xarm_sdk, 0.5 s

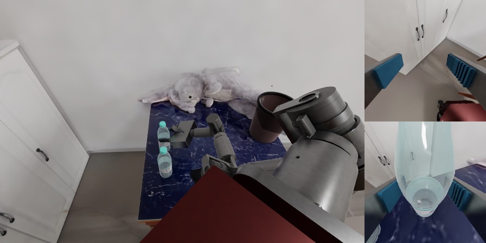R 501 -415 121, 82 37 -44, 41 -91 -1, 62. L 461 368 66, 75 -1 -66, 0 -100 1, 74. Base. Head -46 46. Camera 32 -55 823, 48 -51 -72, -72 -69 1
right.set_servo_cartesian([500.9, -414.8, 121.3, -179.2, -63.8, 23.8])
right.set_gripper_position(716)
left.set_servo_cartesian([460.9, 368.3, 66.0, 179.3, -48.3, 0.4])
left.set_gripper_position(850)
base.move(0.0, 0.0, 0.0)
head.move(-45.9, 45.7)

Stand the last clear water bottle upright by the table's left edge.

right.set_servo_cartesian([500.6, -415.0, 120.7, -179.2, -63.8, 23.8])
right.set_gripper_position(850)
head.move(-45.8, 45.7)
